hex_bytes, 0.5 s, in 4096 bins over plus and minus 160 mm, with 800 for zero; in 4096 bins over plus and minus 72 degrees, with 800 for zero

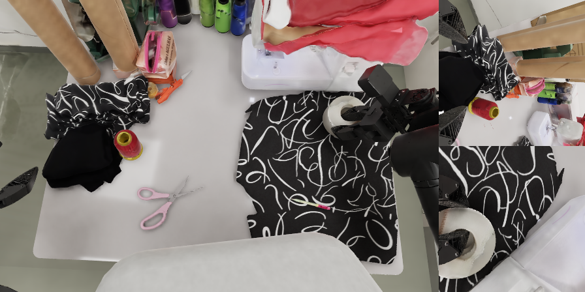R 306 776 289, -34 90 27, 62 0 78, 32. L -400 633 171, 44 55 71, 85 0 -53, 92. Camera 822, 0 96 28, 100 0 0

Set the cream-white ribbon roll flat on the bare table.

8DC7EF6518048027FCFFF800800800800800800000
